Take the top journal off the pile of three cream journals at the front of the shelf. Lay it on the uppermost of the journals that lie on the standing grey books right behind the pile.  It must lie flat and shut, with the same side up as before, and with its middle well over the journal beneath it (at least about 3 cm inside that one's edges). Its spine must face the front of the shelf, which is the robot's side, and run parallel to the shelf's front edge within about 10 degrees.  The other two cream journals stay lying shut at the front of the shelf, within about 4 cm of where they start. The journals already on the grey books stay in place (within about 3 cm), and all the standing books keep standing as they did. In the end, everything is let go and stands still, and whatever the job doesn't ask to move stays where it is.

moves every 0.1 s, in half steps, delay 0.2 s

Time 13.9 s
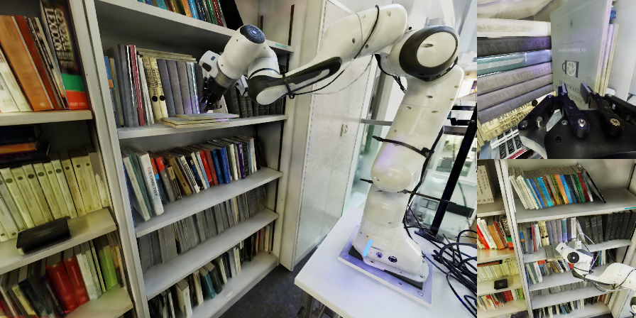C518 R469514457446555564534584457033e618475395

R596510507527494521500
R592516509529494522500
R584518506527492519500
R558516497521492515500
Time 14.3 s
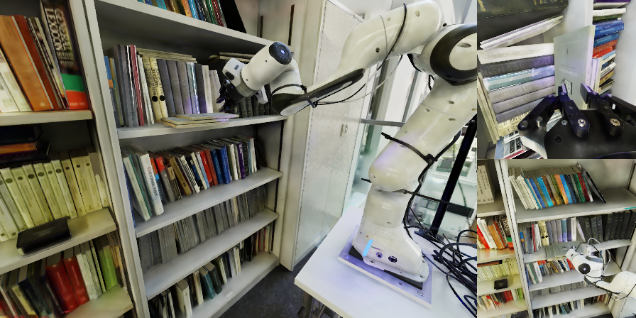C518 R484515462442541571524591467033e629476383

R544514492519492511500
R531510490517492511500
R525508489518492509500
R519508491514492507500
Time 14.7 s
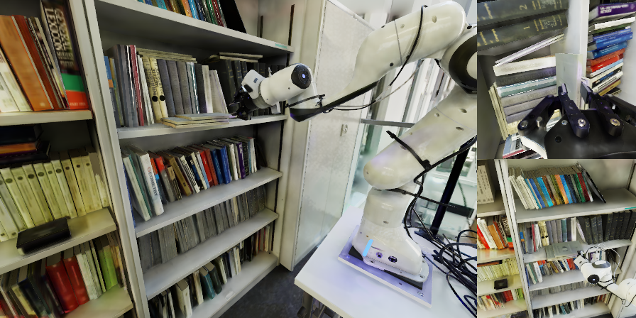C518 R494518465440531574518595475033e633479373

R511506489512492505500
R503504486510492505500
R499502486510492503500
R497502488508492502500
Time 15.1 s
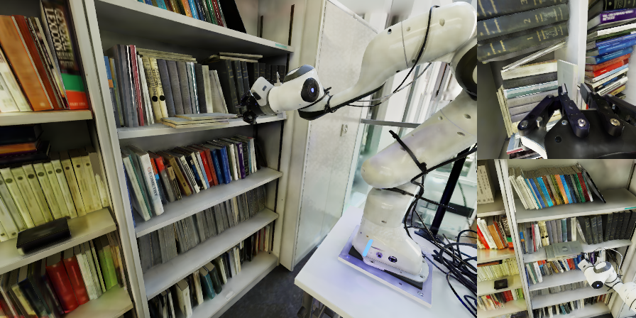C518 R500520466438523576513597481033e633481367

R497500490508492502500
R497500490510494503500
R493496490508494502500
R487494485506494500500
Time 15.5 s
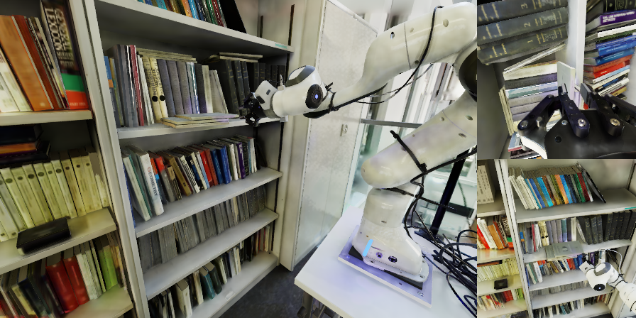C518 R502521467438520576511598483033e634482366

R483492481506492500500
R481492483506492498500
R479492483506492498500
R479492483506492498500
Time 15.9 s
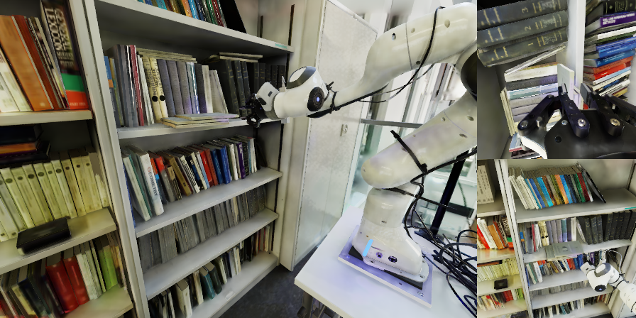C518 R504522467438519576510598484033e634482366

R481492485504494500500
R482494491
R486494497
R490496501
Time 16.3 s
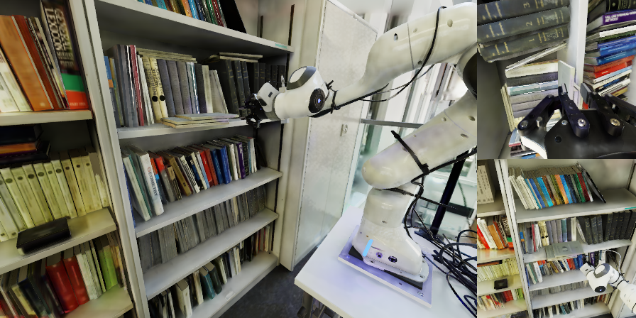C518 R503521465436518575511598486033e635482366

R490500501
R492504504
R494504502
R498504502
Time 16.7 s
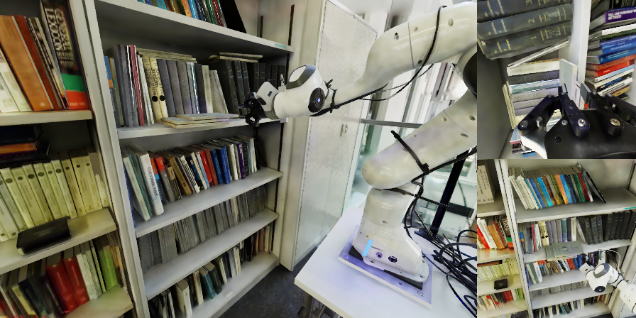C518 R501520465435517574511599487033e635482367

hold
hold
hold
hold
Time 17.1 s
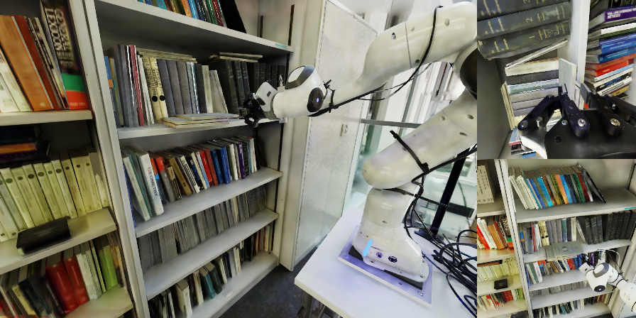C518 R501521465435518574511598486033e634481369

R493506520512500507500
R484516541519500515500
R473524549521498519500
R467536550517498519500
R468536544509498511500
R472532541
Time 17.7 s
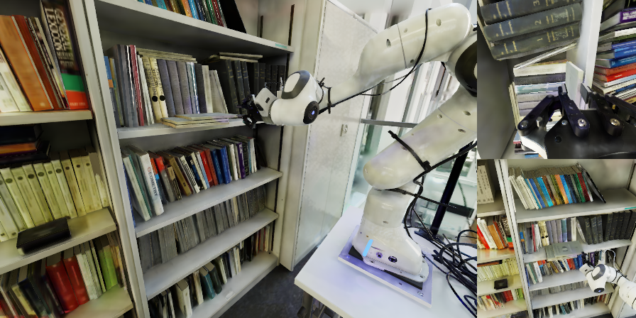C518 R498520472434502575502600499033e632479374

R472522535
R470512534
R479508527
R489508519
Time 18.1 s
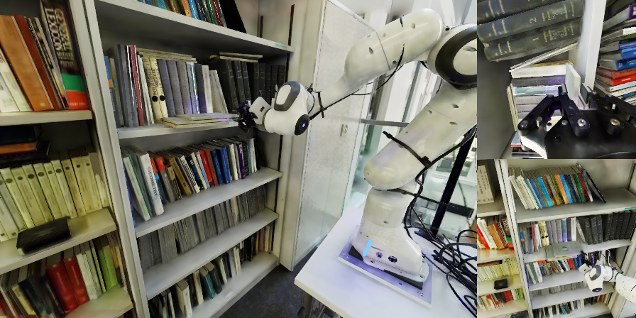C518 R494524477434499575500600502033e628477381

R497508516496502500467
R503506512498502500467
R505504510498502500469
R507504510498502500479
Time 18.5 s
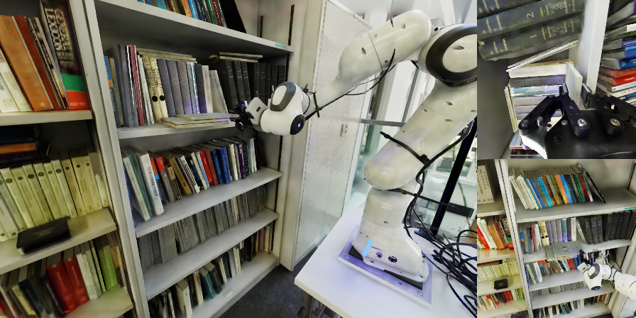C518 R492524478434499575500600501020e626476384

R508502508498502500488
R508500506500502500488
R506500504500502498488
R504500502
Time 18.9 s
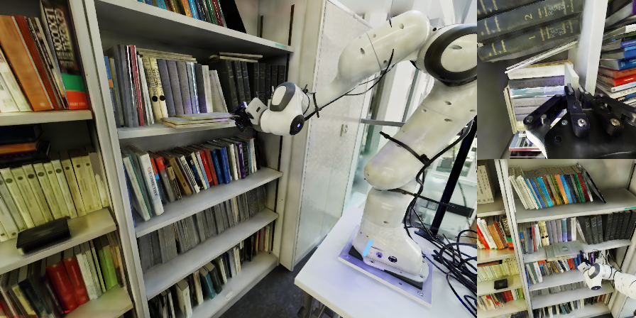C518 R492525479434500575499600500011e625476384

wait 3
R508478492502500500490
R513454487
R517432481504500502490
R521414473506500504490
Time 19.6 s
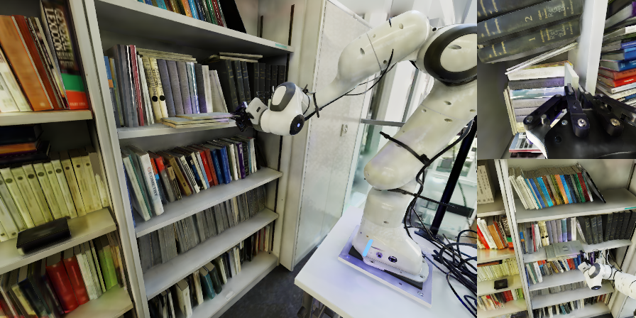C518 R493524480434500575500600500011e626476384

R517426475504500506490
R511448477
R507468482
R503482488
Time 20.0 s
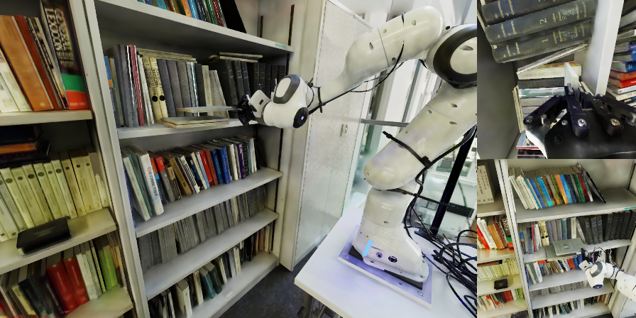C518 R495516478434497575499600503011e629477380

R503488490
R502490492
R502488492
R502490492
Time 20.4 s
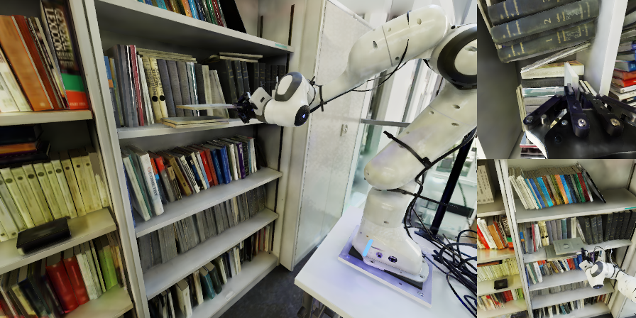C518 R495515477434497575498600502011e630477379

R502492496
R500496498
hold
hold
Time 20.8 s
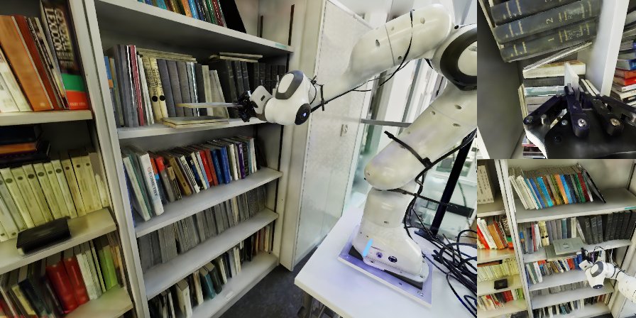C518 R495513476434497575497600502011e631477379

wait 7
R492476492502500500490
R485450481504500502490
R474408465506498504490
R467376450508496506490
